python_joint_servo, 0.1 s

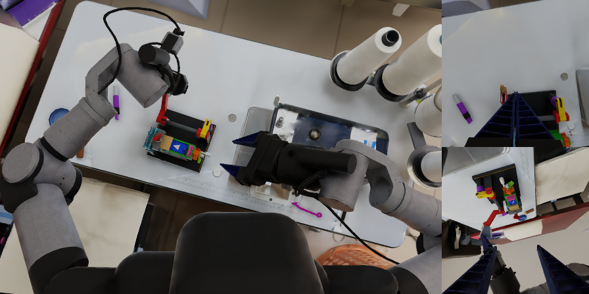R joints -27 -62 28 -141 -70 55 97, 289 -23 285, 22 68 -70, -87 45 17, 63. L joints -61 43 -44 -84 57 77 68, 506 124 185, 34 -18 -92, -42 -91 2, 5. Camera 145 -1 1159, 18 0 -98, 0 -100 0
right.servo_j([-0.469, -1.085, 0.482, -2.456, -1.214, 0.954, 1.693])
right.gripper.move(0.063)
left.servo_j([-1.070, 0.747, -0.774, -1.468, 1.002, 1.336, 1.179])
left.gripper.move(0.005)

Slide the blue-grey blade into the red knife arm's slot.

left.servo_j([-1.136, 0.703, -0.780, -1.346, 1.030, 1.384, 1.209])
left.gripper.move(0.000)
